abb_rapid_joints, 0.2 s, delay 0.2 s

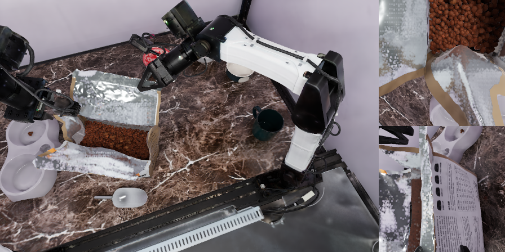R joints 36 105 96 -42 -47 9, 321 -47 260, -4 85 -52, 65 -38 -66, 31. L joints -31 110 122 -91 2 88, 328 201 247, 13 -14 -98, -87 46 -18, 28. Camera -72 -34 790, 41 -15 -90, -32 -95 1
T_ROB_R: MoveAbsJ [35.5,104.5,96.0,-41.7,-47.4,8.6], vmax, fine, tool0;
T_ROB_R: g_MoveTo 30.9;
T_ROB_L: MoveAbsJ [-30.7,109.9,122.0,-91.2,2.3,87.7], vmax, fine, tool0;
T_ROB_L: g_MoveTo 28.3;

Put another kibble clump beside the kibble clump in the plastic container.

T_ROB_R: MoveAbsJ [35.8,104.5,96.1,-41.7,-47.4,8.4], vmax, fine, tool0;
T_ROB_R: g_MoveTo 31.0;
T_ROB_L: MoveAbsJ [-39.8,105.8,123.1,-91.2,-2.3,77.4], vmax, fine, tool0;
